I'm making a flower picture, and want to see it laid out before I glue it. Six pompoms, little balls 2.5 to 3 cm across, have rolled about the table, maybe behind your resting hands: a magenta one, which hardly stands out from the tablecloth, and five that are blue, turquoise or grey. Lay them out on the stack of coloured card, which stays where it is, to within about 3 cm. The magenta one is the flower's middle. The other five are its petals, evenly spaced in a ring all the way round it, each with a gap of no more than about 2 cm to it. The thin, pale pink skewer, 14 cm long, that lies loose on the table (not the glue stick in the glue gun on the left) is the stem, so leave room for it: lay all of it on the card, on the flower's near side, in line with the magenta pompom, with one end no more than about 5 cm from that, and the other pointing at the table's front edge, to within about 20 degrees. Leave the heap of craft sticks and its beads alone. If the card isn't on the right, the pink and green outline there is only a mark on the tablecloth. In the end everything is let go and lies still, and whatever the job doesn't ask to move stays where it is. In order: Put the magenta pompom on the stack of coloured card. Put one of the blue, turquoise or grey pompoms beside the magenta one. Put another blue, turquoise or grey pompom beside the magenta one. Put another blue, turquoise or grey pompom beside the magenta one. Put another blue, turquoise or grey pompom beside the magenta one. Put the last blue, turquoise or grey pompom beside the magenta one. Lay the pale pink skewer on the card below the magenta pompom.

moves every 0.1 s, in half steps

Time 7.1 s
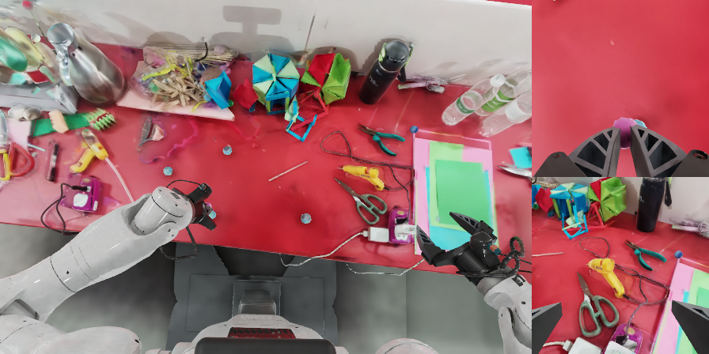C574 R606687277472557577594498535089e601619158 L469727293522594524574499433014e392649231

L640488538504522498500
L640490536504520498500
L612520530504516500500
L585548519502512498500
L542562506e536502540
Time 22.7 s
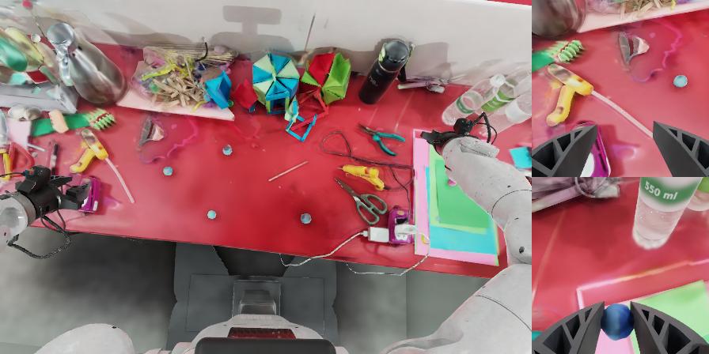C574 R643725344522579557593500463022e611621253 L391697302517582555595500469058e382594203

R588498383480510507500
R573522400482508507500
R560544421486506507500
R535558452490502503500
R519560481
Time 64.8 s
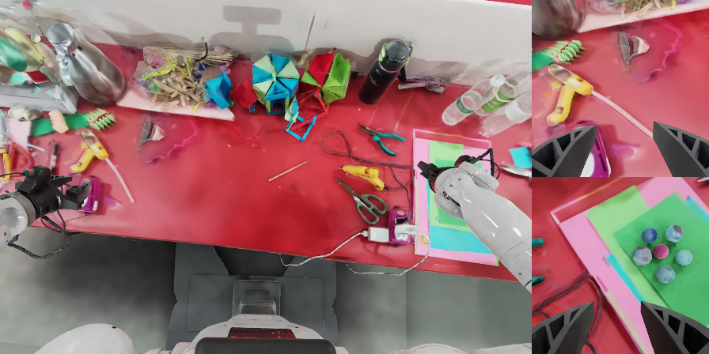C574 R623712310531588535576499435038e624618223 L390697302517582555595500469058e382594203

R361468522498510506500
R361482520498510506496
R359490520498510506500
R357496518496510504500
R359498518498510504500
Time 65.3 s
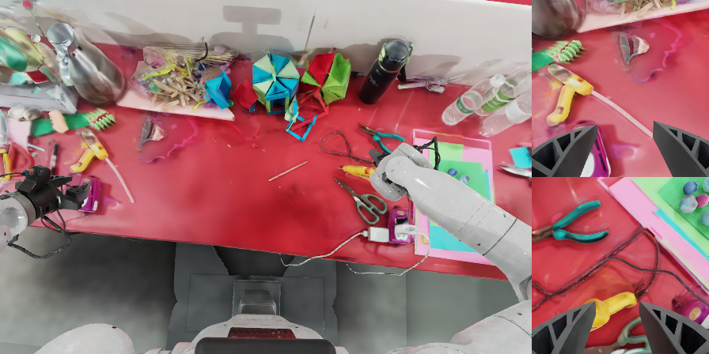C574 R589709314532590528567499426036e617622241 L390697302517582555595500469058e382594203

R357500518498510506500
R359502516496512506500e431506602
R361508518496512504495e420500603
R367512517498510502495
R367526515498510504500
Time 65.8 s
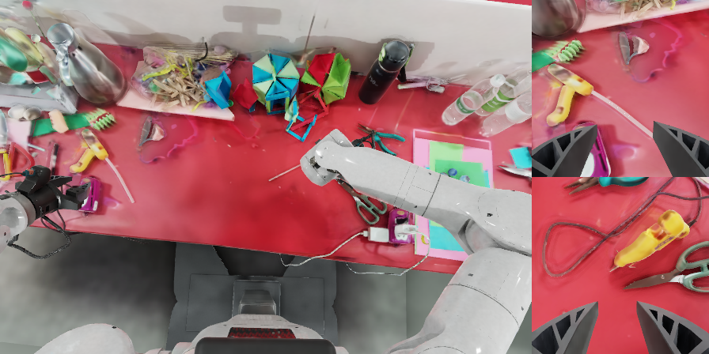C574 R554712317532592522557500418032e598626265 L390697302517582555595500469058e382594203

R367534513498512504500
R376538511496512504500e391508562
R386540510496510504500e393504550
R415530517500508500500
R426528510500506502500
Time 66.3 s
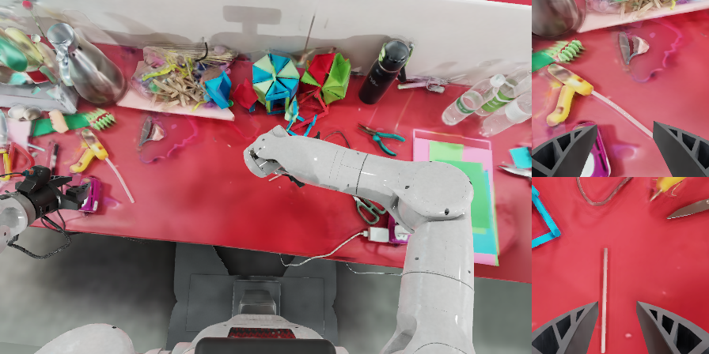C574 R526721320531594517549500413031e574630277 L390697302517582555595500469058e382594203

R450520505
R466512504500504502500
R486506503
R494502502e492492504
Re498490504
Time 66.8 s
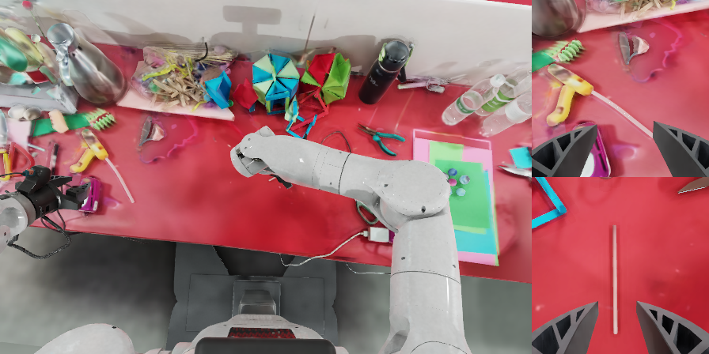C574 R520724320530594516547500412031e567633279 L390697302517582555595500469058e382594203

R502496506
hold
hold
R508516506
R517534509
R525560511
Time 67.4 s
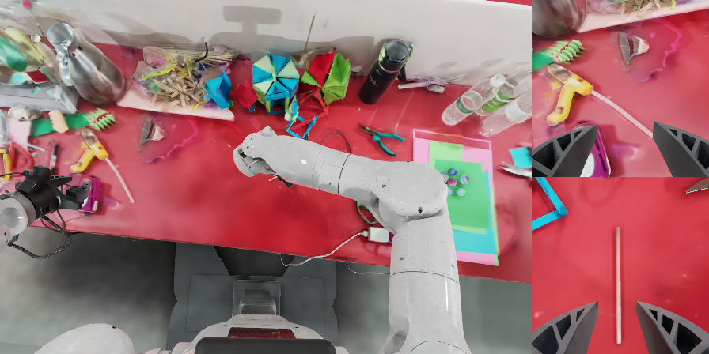C574 R522728322530594517547501412031e567634278 L390697302517582555595500469058e382594203

R533572514
R526562507
R516546503
R508530504
R506520502
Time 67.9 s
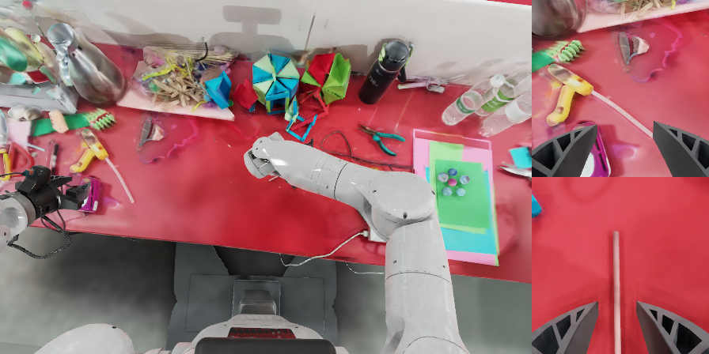C574 R527740324530594517547501412031e566641276 L390697302517582555595500469058e382594203

R502510502500500500494
R500504500500500500494
R498502500500500500488
R498502498500500500488
R498502498500500500488
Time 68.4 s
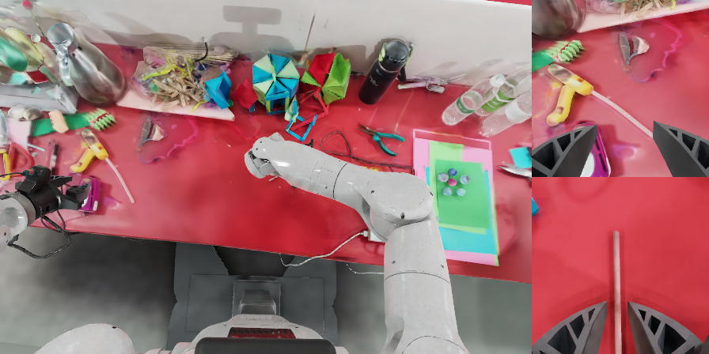C574 R527741324530594516546500411016e566642275 L390697302517582555595500469058e382594203

R498500500500500500490
R500500500500500500492
R500500500500500500494
R500500500500500500495
hold
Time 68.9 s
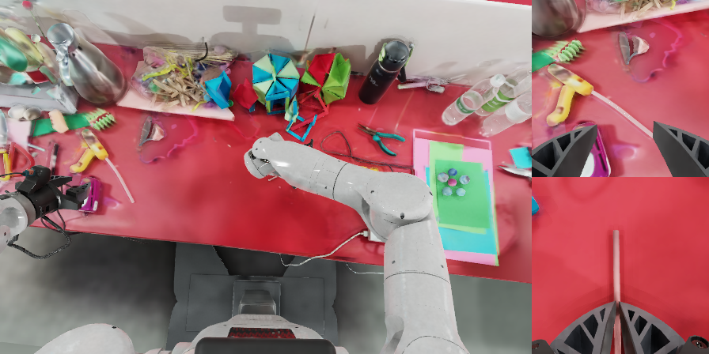C574 R527741324530594516546501411004e566641276 L390697302517582555595500469058e382594203

hold
R500480500
R500460500500500500504
R512424499500498500500
R522400497500496500500
R552392491500488502500
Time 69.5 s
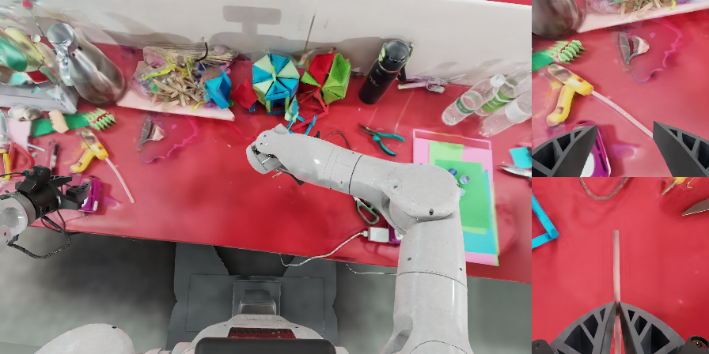C574 R530725323530594517550500413004e575632276 L390697302517582555595500469058e382594203

R577396480500482502500
R603406472500482500500
R607412470502480500500
R618432465502476500500
R626448463500474500500
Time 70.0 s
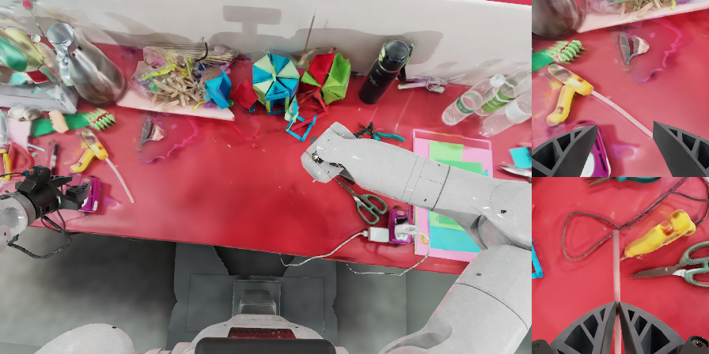C574 R556703316525594523567500426004e603616262 L390697302517582555595500469058e382594203

R634472459500476500500e600460388
R636484460502476500500e587470375
R640496456500476498500
R638500456500476500500
R638500454498476500500
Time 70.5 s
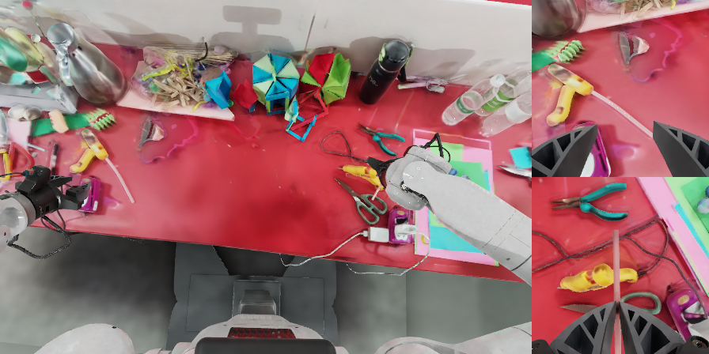C574 R589701306518594529585500447004e622612230 L390697302517582555595500469058e382594203

R640498454500478500500
R640498458500478502500
R642500456500478500500
R642502458502478500500
R640508458500478500500
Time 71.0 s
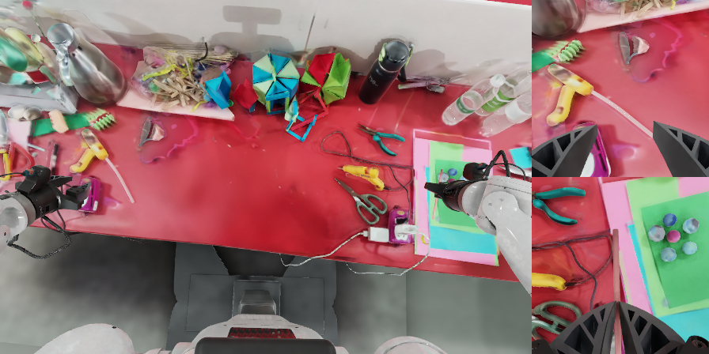C574 R623701296509594533596501471004e624616202 L390697302517582555595500469058e382594203

R634534459500480500500
R624556461500482500500
R602592460498484498500
R584612469498488498500
R553616475494490498500
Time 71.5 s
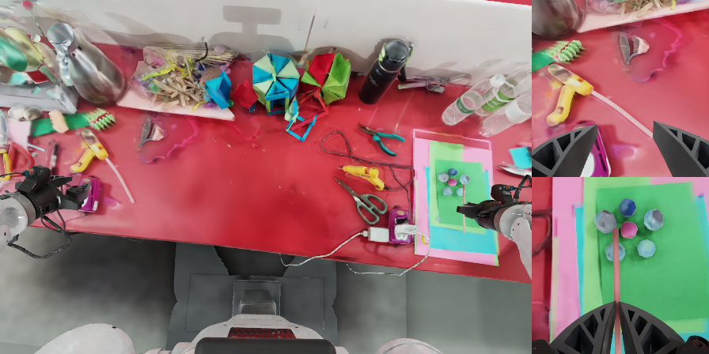C574 R649721289504593536599501487004e625616205 L390697302517582555595500469058e382594203

R539608480494494496500
R517586489
R509568489
R504544496
R502530496
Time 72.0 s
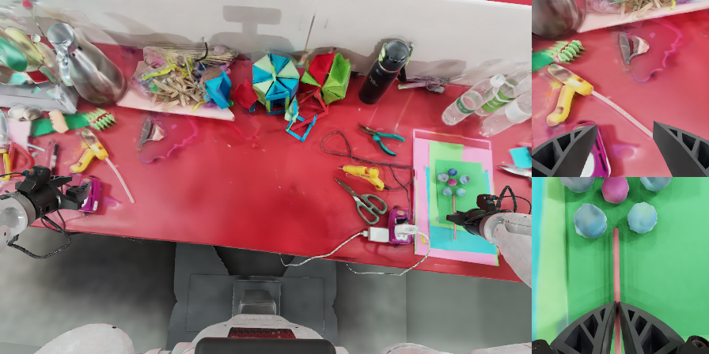C574 R652738287504594534599500489004e624617220 L390697302517582555595500469058e382594203

R502514500500500500515
R500506500500498500515
R500502500500500500510
hold
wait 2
R500480500
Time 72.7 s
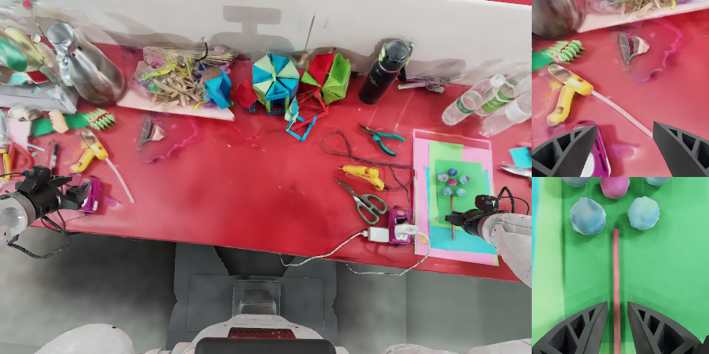C574 R652739287504594534599500489017e624617221 L390697302517582555595500469058e382594203

R500458500
R516422499504492500512
R528398494506484500512
R563402483510468501539
R587416473514452503533
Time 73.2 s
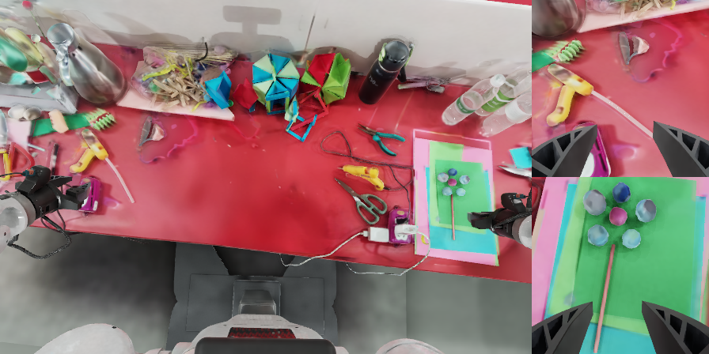C574 R659720284494593537599502512048e625616208 L390697302517582555595500469058e382594203

R596440465510458499540
R584456467506464498525
R555472481504474498521
R539482484502486498511
R518492491500492500506
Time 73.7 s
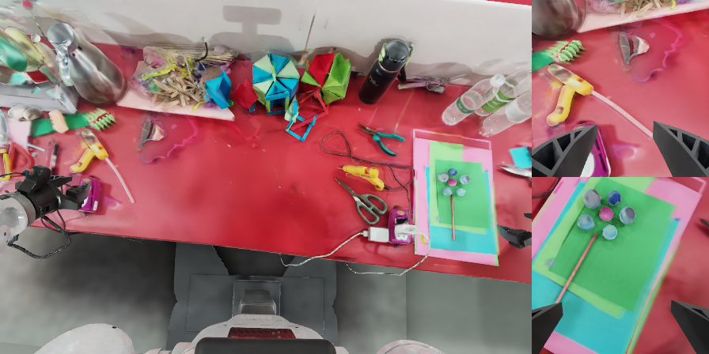C574 R674710279484590540593500537088e625616214 L390697302517582555595500469058e382594203

R508498496
hold
hold
hold
hold
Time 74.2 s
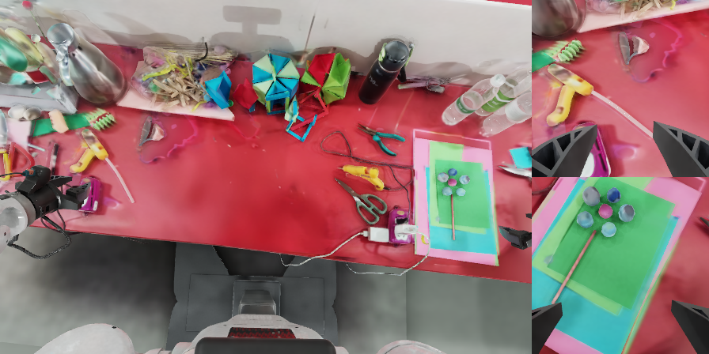C574 R674710278484591539593500537088e625616215 L390697302517582555595500469058e382594203

hold
hold
hold
hold
hold
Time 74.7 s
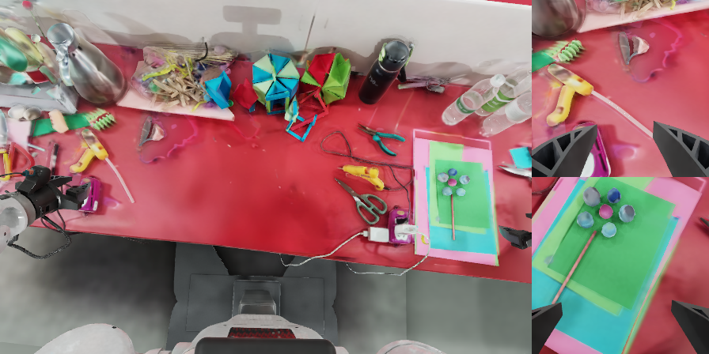C574 R674710278484591539593500537088e625616215 L390697302517582555595500469058e382594203

hold
hold
hold
hold
hold
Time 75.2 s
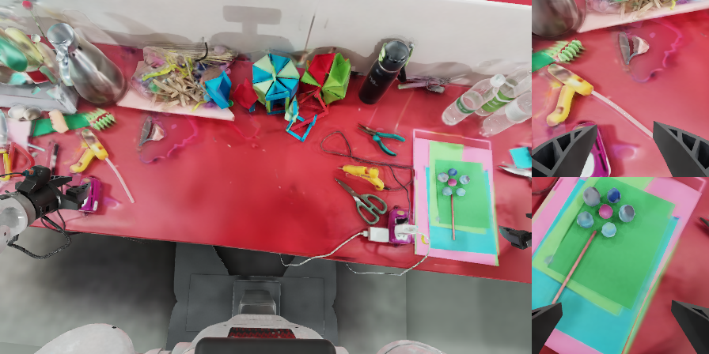C574 R674710278484591539593500537088e625616215 L390697302517582555595500469058e382594203

done
